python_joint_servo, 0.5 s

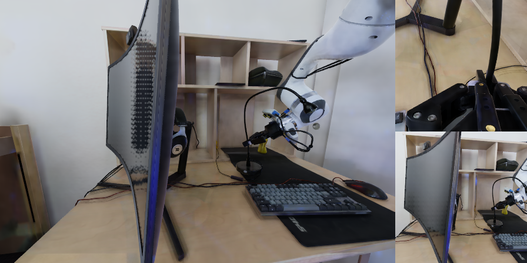R joints -2 36 -11 -101 79 115 48, 702 51 175, 32 79 -52, 93 -38 0, 8. Camera 125 382 342, 97 -15 -17, -16 -99 0
arm.servo_j([-0.028, 0.621, -0.199, -1.764, 1.385, 2.008, 0.841])
arm.gripper.move(0.008)

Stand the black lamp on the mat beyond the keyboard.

arm.servo_j([-0.189, 0.756, -0.232, -1.559, 1.513, 2.037, 0.931])
arm.gripper.move(0.000)
